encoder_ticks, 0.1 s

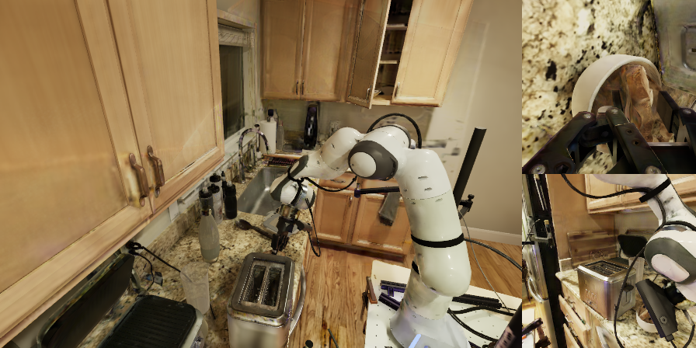R joints -6 24 -17 -123 54 122 -54, 515 -77 82, 8 60 -80, 11 79 60, 40. Camera 225 684 848, 38 -82 -43, -91 -42 0
1980,2319,1860,647,2659,3436,1433,40

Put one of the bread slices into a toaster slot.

1980,2319,1860,646,2659,3436,1433,38
